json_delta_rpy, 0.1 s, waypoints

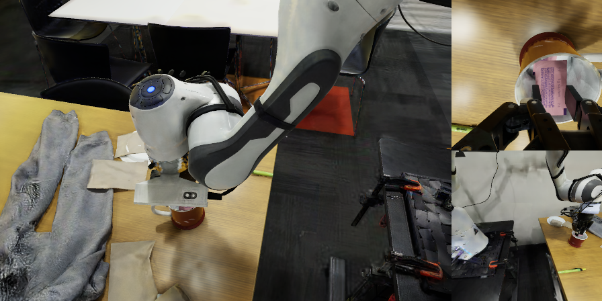R 668 41 100, 1 -17 -99, 98 18 -2, 32. Camera 471 423 683, 17 -67 -72, -97 -25 0

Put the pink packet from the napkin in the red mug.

{"arm": {"position": {"x": 8.8, "y": 0.5, "z": -17.1}, "rotation": {"roll": 0.3, "pitch": -0.7, "yaw": 0.2}, "grip": 0.00}}
